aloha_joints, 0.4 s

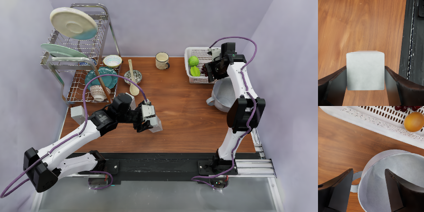R joints -1 110 105 -57 -6 -19, 448 -309 185, 48 9 -88, 32 -94 8, 55. L joints -44 60 49 -24 27 24, 179 40 212, 20 -84 -51, -98 -18 -10, 57. Camera -160 5 965, 48 -1 -88, 0 -100 1
[-0.772, 1.049, 0.860, -0.417, 0.479, 0.422, 0.66, -0.020, 1.915, 1.833, -0.987, -0.100, -0.338, 0.65]

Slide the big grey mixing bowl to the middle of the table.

[-0.772, 1.049, 0.860, -0.417, 0.479, 0.422, 0.19, -0.022, 1.785, 1.711, -1.163, -0.084, -0.604, 0.64]
